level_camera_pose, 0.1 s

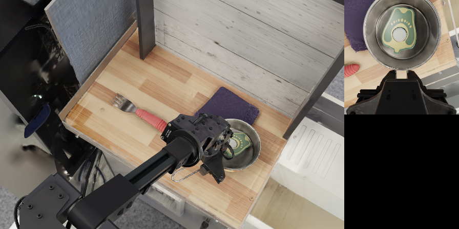R 51 713 208, -2 100 -2, 54 0 -84, 20. Camera 771, 0 92 39, 100 0 0
R513678302498600498554500416020

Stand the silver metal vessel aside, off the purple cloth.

R511678302499600499541500409006
